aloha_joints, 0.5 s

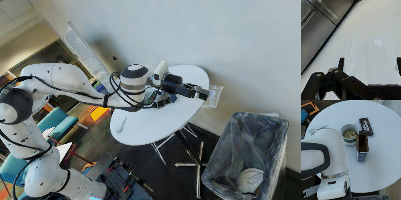R joints -15 21 -19 -105 -83 140 76, 572 -497 169, 9 -90 -44, 75 35 -56, 81. Camera 239 -762 519, 39 77 -50, 60 -63 -50
[-0.262, 0.372, -0.325, -1.839, -1.444, 2.438, 1.330, 0.93]

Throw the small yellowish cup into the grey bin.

[-0.493, 0.394, -0.156, -1.727, -0.751, 2.509, 0.660, 0.93]
